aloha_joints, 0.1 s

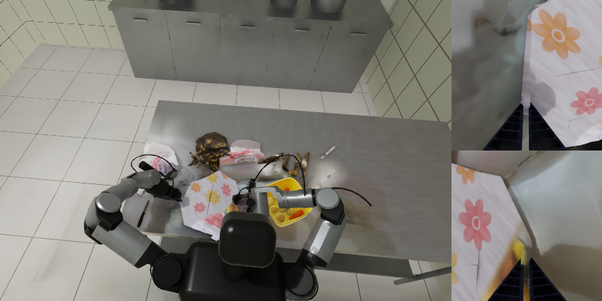R joints 75 -167 -84 -120 -66 52 24, 382 -19 19, 40 25 -88, -13 -94 -33, 9. L joints 68 130 51 -98 142 45 100, 368 285 20, 12 -43 -89, -18 -90 40, 10. Camera -131 29 1217, 57 3 -82, 9 -100 2
[1.192, 2.268, 0.891, -1.717, 2.486, 0.782, 1.754, 0.09, 1.316, -2.907, -1.471, -2.099, -1.147, 0.903, 0.416, 0.09]

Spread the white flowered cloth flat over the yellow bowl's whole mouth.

[1.171, 2.260, 0.892, -1.724, 2.476, 0.798, 1.734, 0.00, 1.302, -2.907, -1.479, -2.105, -1.169, 0.911, 0.415, 0.00]
